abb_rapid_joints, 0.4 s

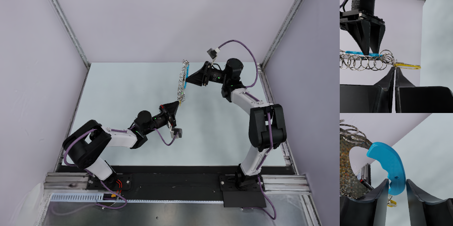R joints 10 103 70 33 -63 36, 409 -62 270, 28 96 -1, 79 -23 -57, 28. L joints -44 90 30 62 16 82, 307 -9 207, 50 -87 4, -10 -10 -99, 2. Camera -192 11 952, 52 2 -85, 1 -100 -1
T_ROB_R: MoveAbsJ [10.2,102.6,70.1,32.9,-63.0,35.7], vmax, fine, tool0;
T_ROB_R: g_MoveTo 27.6;
T_ROB_L: MoveAbsJ [-44.2,90.3,29.5,62.4,15.8,81.5], vmax, fine, tool0;
T_ROB_L: g_MoveTo 1.9;

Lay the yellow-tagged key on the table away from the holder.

T_ROB_R: MoveAbsJ [10.4,102.8,71.8,31.1,-64.4,35.9], vmax, fine, tool0;
T_ROB_R: g_MoveTo 0.0;
T_ROB_L: MoveAbsJ [-43.9,89.9,29.8,63.0,18.5,81.4], vmax, fine, tool0;
T_ROB_L: g_MoveTo 0.0;
